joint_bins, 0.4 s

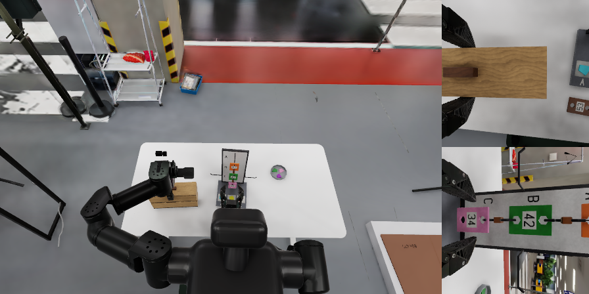R joints -11 -14 61 -89 -21 -6 -60, 475 -5 89, 98 -5 -17, -5 -100 0, 63. L joints -66 65 -78 -121 -9 60 -80, 403 304 136, -1 0 -100, -100 -9 1, 74. Camera -123 37 1324, 57 2 -82, 4 -100 0

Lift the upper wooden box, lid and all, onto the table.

122 125 135 129 122 125 123 167 119 108 128 171 126 104 121 88
